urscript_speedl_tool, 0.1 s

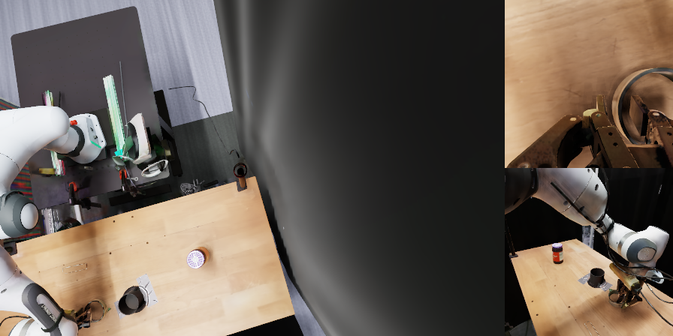R -673 1233 -360, -1 96 27, 100 0 3, 30. Camera 1256, 0 98 18, 100 0 0

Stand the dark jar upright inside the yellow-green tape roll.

speedl(in_tool([0.009, 0.000, -0.036, -0.01, -0.02, -0.01]), a=5)
rq_move(156)
